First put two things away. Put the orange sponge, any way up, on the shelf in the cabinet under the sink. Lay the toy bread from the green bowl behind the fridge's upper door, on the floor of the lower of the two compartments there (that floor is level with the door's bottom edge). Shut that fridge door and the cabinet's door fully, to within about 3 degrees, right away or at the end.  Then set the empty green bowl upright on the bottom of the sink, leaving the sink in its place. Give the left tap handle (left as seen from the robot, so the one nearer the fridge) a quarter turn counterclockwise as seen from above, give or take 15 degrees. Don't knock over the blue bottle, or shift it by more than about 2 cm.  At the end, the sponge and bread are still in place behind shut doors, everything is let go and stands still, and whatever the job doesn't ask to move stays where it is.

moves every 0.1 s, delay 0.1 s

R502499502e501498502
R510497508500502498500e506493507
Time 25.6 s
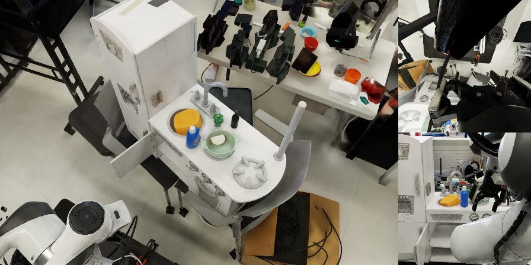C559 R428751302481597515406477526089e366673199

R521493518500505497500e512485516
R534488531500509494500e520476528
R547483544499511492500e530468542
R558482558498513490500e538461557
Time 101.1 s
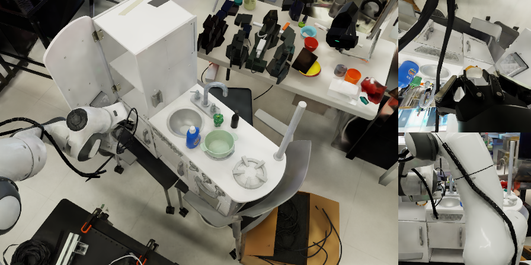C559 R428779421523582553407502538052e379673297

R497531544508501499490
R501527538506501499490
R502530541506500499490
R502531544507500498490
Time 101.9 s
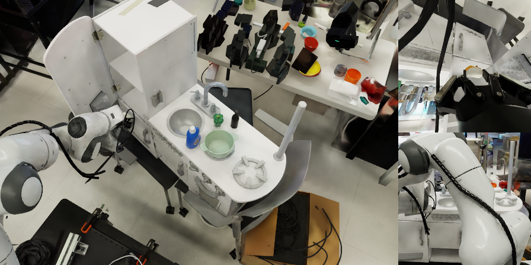C559 R423793436525574562407502536052e380687311

R514528554507501500490
R514524546506501500490
R517524548505501500490
R519523551505501500490
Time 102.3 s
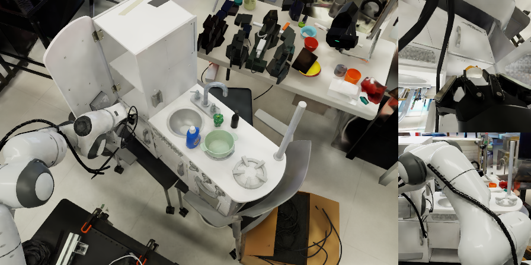C559 R425800447526571565406502535052e382699318

R521523554505501501490
R519521547504501501490
R518522543503502502490
R516521538502502502490
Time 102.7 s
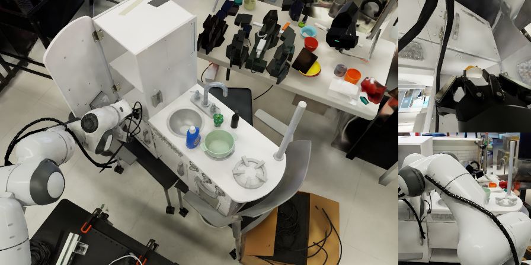C559 R429804457527568568406502535052e384709323

R514520535
R513518531
R511517528501501502490
R510515523
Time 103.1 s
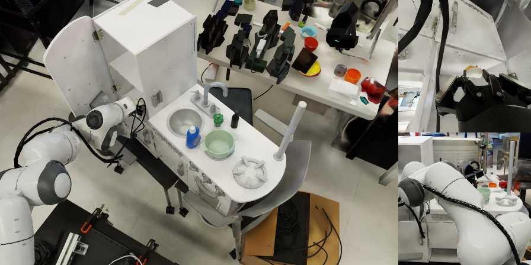C559 R431806464528567569406502535052e385718326

R509515520
R509515517
R509514516
R509514516
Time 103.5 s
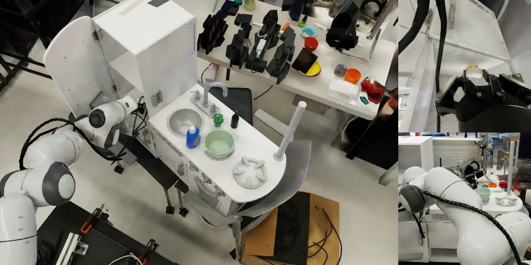C559 R432808467528566570406502535052e386723327

R509514515
R508513512
R507512510
R506511508499501503520
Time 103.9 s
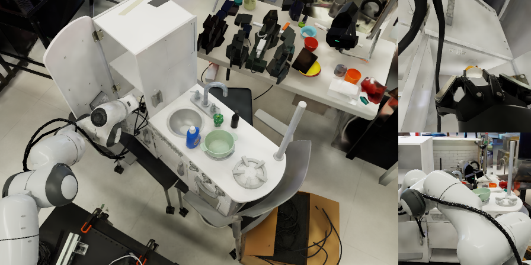C559 R433809469528566570406502535052e386726327

R505510507499501503520
R505510506499501503520
R505510505498501503513
R505506506
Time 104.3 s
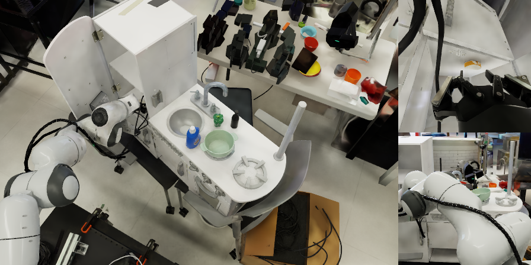C559 R434812469527567569407501536072e387728327

R502500507
R499495507
R497494506
R497495503
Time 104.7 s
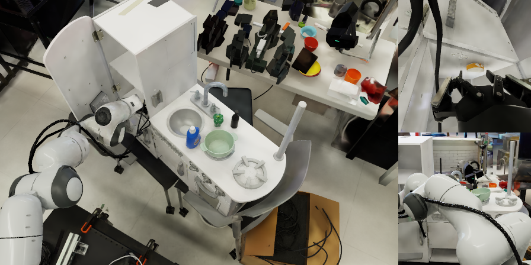C559 R435812470527568569407500536072e389731328

R498497501
hold
R500501498
R500501498
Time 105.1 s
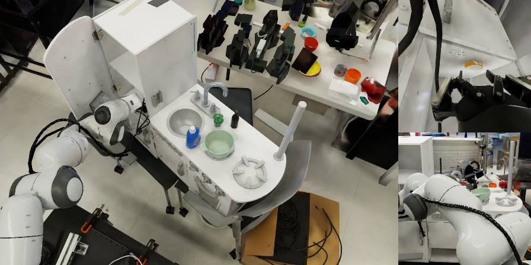C559 R434811471527567569407500536072e389731328

R500501498
R500501498
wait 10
R494494486
R488490473
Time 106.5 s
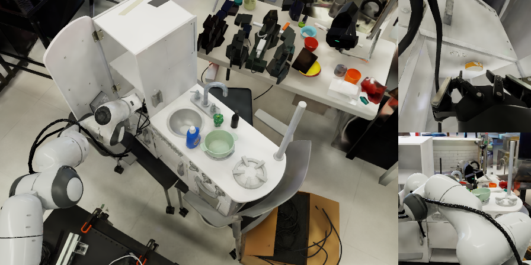C559 R434812470527567569407500536072e388729327

R484487465
R481481458498500500488
R480476453497501500488
R480472449496503501490
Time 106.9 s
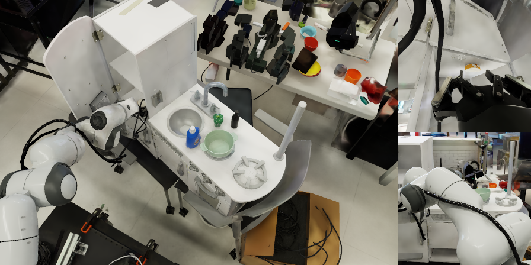C559 R431809463527567569407499537060e385719326

R485476457496502501500
R484478455496504501488
R485478453496505501488
R482478451496506501490
